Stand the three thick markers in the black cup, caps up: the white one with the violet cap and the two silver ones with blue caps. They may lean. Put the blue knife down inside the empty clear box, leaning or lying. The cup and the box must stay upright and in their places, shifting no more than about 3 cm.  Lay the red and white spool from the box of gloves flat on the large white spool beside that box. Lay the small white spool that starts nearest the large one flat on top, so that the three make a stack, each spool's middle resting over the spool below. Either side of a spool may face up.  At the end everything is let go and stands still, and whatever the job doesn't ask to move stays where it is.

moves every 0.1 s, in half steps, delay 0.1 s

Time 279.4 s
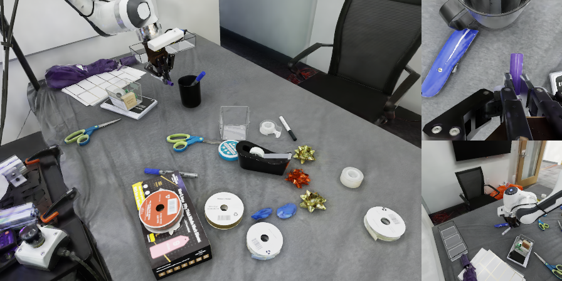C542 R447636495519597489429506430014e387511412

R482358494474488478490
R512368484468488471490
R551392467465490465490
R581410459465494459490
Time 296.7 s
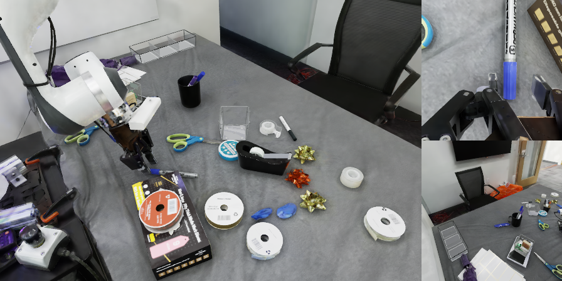C542 R446651390533593484482490402045e389492381

R510538508
R510534508
R510536506
R508538506
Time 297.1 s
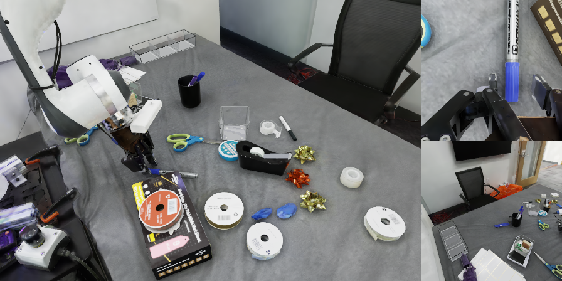C542 R446654390533593484482490402045e391493381

R508536506
R508538506
R508538506
R508536506
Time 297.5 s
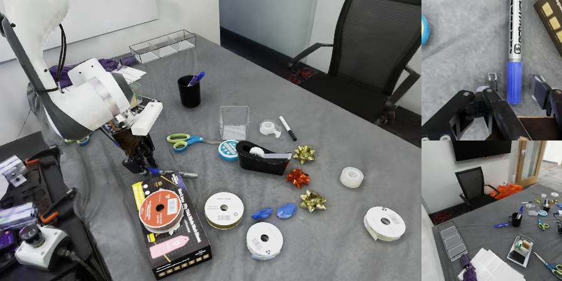C542 R446655391533593485482491402045e392495381

R506542504
R500500500500500500500
hold
hold
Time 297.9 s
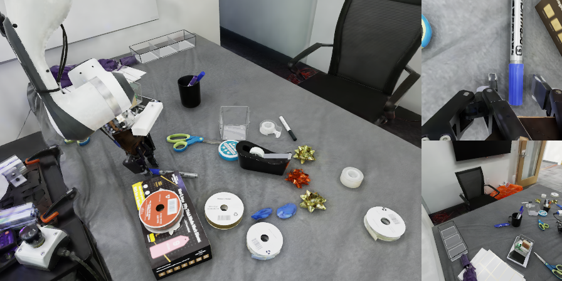C542 R447655391533593486482491402045e392495381

hold
R498500500500500500460
R498500500500500500460
R498500500500500500460
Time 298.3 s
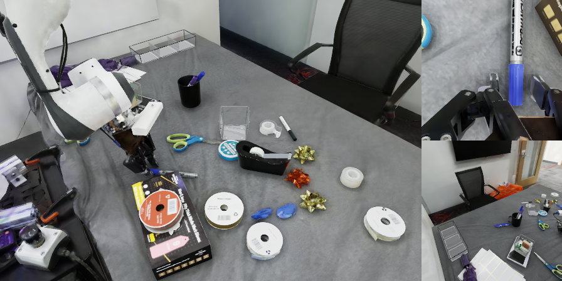C542 R447655391533593486482492402038e392495381

R498500498500500500467
R498500498500500500477
R500500500500500500484
R502494504500500500485
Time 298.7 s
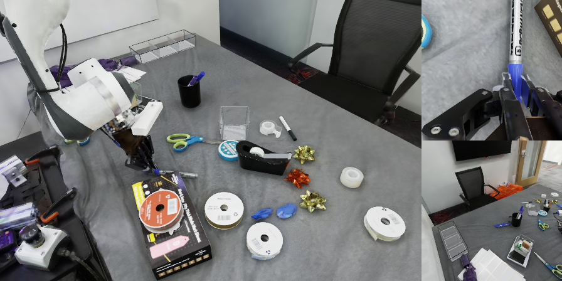C542 R447655391533593486482492402016e392495381

R504486508500500500485
R508464520
R513442532
R519412550502504500490
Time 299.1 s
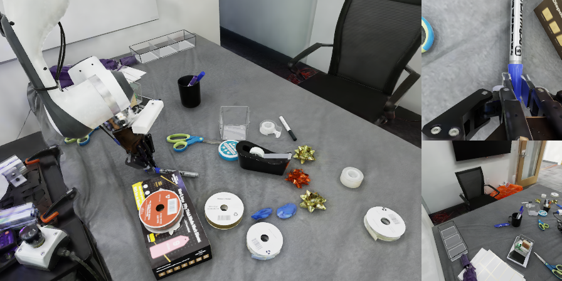C542 R448653392533593485481491402016e390493382

R525390560504510496490
R527382572510536488490
R527384572512560482490
R523402572516580476490
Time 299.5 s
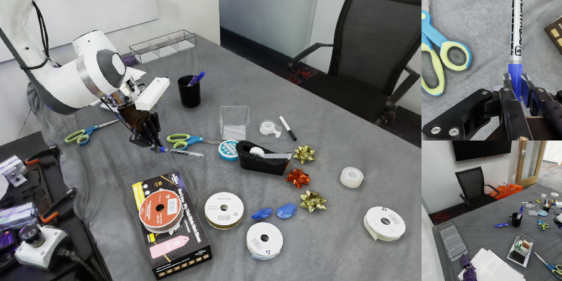C542 R453640402535593486469497405016e381487381

R519420572520590472490
R521432570527596468490
R529438570529600466490
R537436575531600462490
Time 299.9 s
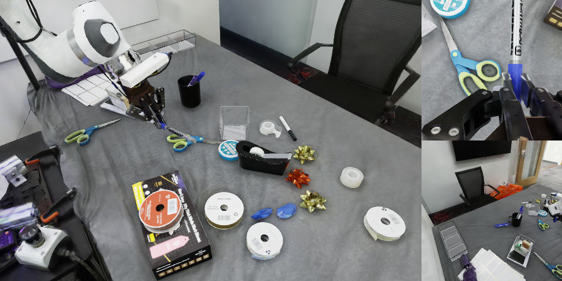C542 R455627413540590480432514428016e372482380

R543432579531600460490
R543428583533600459490
R543426587535598459490
R545422589537596457490
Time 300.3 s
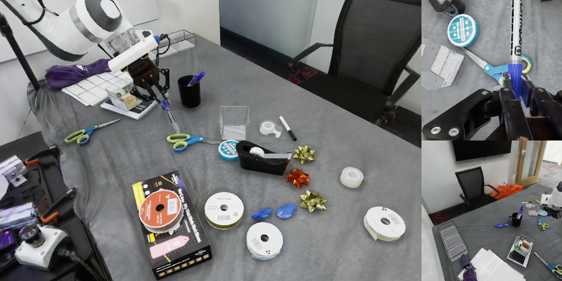C542 R459617424545585474412539473016e368481383

R545422589537594457490
R545420591539592455490
R544424593539590455490
R544426595541588453490
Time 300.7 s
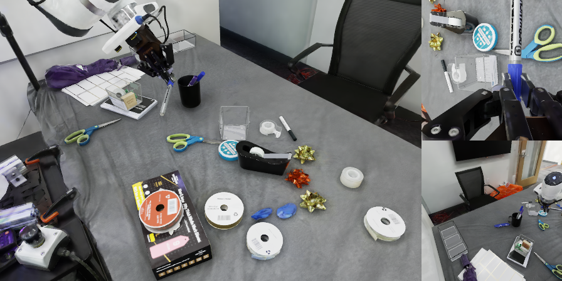C542 R464603436551580469422559523016e366481386

R546430597541588453490
R546434599543586453490
R546438599543586451490
R546444599545584449490
